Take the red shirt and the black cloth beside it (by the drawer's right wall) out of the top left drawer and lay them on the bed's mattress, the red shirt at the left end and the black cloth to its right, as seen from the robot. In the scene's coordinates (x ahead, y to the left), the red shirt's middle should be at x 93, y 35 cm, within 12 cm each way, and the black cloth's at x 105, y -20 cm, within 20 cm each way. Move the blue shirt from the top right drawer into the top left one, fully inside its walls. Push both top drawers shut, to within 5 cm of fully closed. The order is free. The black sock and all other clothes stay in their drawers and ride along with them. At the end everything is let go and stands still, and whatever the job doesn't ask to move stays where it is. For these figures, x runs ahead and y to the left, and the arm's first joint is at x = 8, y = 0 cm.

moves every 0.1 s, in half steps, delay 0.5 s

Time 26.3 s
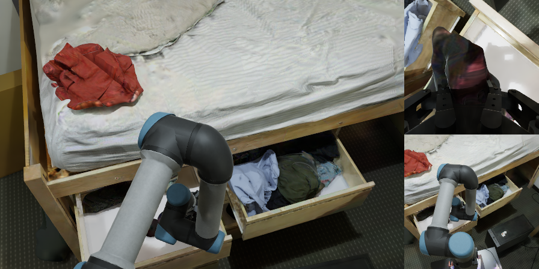C553 R494859432517595527447532421041

R502494505
R501492507
R500494504
R499496502
hold
hold
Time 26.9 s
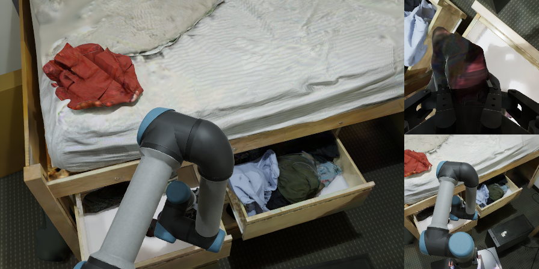C553 R494855431517595527447532421041

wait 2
R500484500
R502466501
R502434501
R503412502
R506382501
R509366500
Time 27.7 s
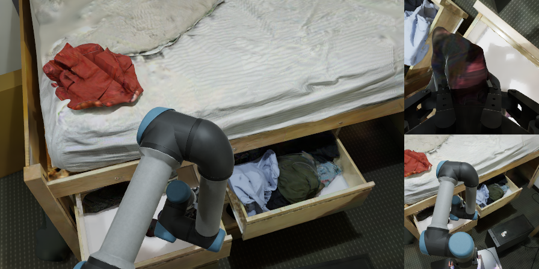C553 R494854432517595528447532421040

R509352500
R507350499
R507348499
R509350500
R510350503
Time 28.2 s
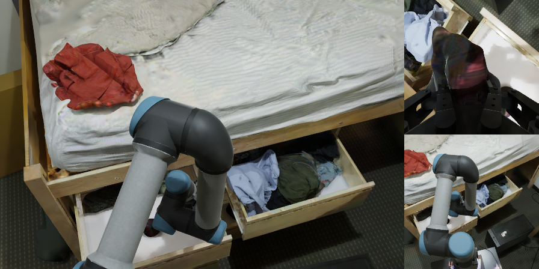C553 R495836432517595528447532421041

R509350505
R509352512
R510352519
R514354533
R513354542
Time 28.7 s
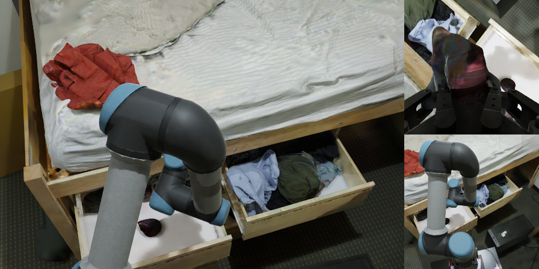C553 R496802432517595528447532421040

R516362557
R516366566
R518374583
R517380592
R520394607
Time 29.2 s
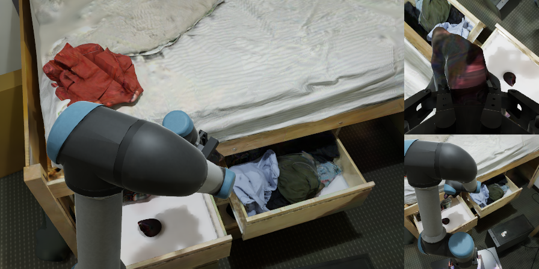C553 R498768436517595528447532421040

R521404615502500501490
R521424626501502503490
R520436633503504504490
R520458641503506504490
R519470646503506504490
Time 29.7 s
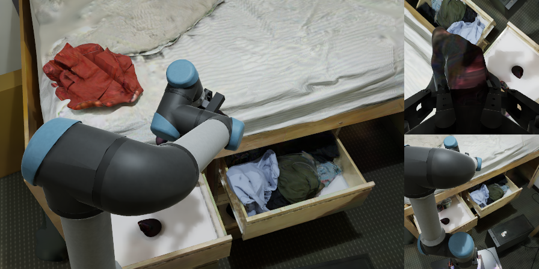C553 R502739454517595528447532421040

R517490649502506505490
R517500649503506506490
R517512649503506506490
R517516649503506506490
R518522645503506506490
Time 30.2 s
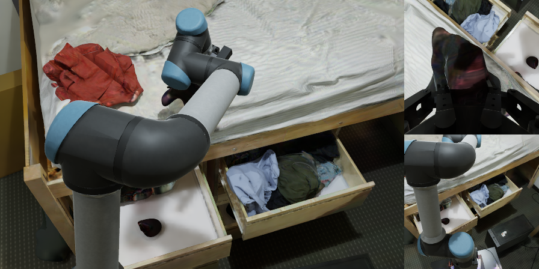C553 R506723483515594530445533423040

R516526640503508506490
R516544612504506505490
R514560586503504504490
R513586542
R515598518
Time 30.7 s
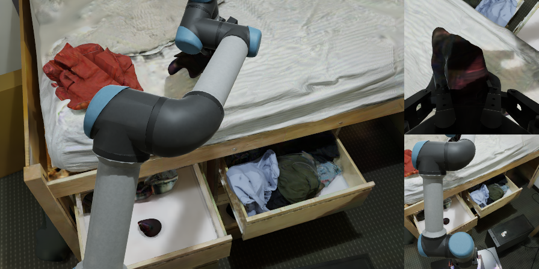C553 R511723516513594532440533427040

R515604494
R515598490
R512580486
R510568487
R507558488
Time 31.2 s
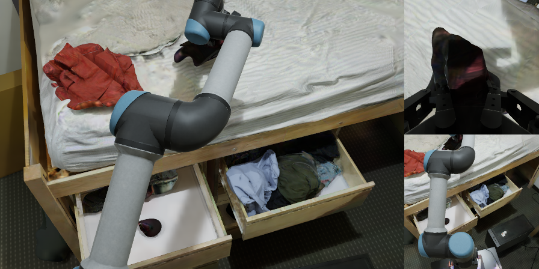C553 R514734537511594534436533430040

R507556488
R507552488
R506550490
R502538492
R501528494
